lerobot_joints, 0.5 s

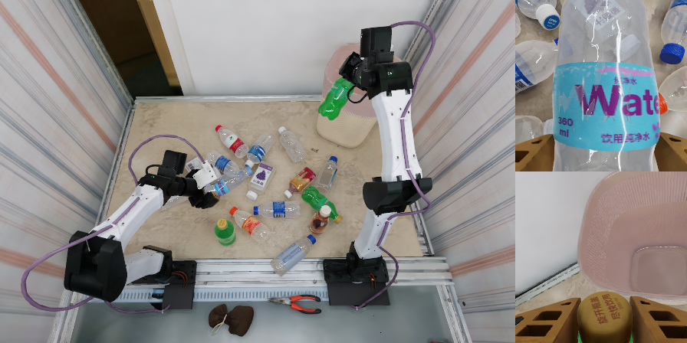R joints 7 109 137 -66 9 34, 479 -275 403, 79 -8 -60, -35 -87 -35, 29. L joints -14 69 40 -32 30 40, 244 156 119, 29 -58 -76, -89 -45 0, 60. Camera -166 0 962, 49 0 -87, -1 -100 -1
{"right_j1.pos": 6.9, "right_j2.pos": 108.8, "right_j3.pos": 136.9, "right_j4.pos": -66.2, "right_j5.pos": 9.3, "right_j6.pos": 33.6, "right_grip.pos": 31, "left_j1.pos": -14.5, "left_j2.pos": 68.7, "left_j3.pos": 39.8, "left_j4.pos": -32.1, "left_j5.pos": 29.6, "left_j6.pos": 39.8, "left_grip.pos": 65}

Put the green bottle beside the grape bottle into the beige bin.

{"right_j1.pos": 0.9, "right_j2.pos": 113.1, "right_j3.pos": 147.9, "right_j4.pos": -59.2, "right_j5.pos": 5.3, "right_j6.pos": 28.9, "right_grip.pos": 26, "left_j1.pos": -20.4, "left_j2.pos": 71.0, "left_j3.pos": 41.1, "left_j4.pos": -14.2, "left_j5.pos": 31.4, "left_j6.pos": 28.2, "left_grip.pos": 61}
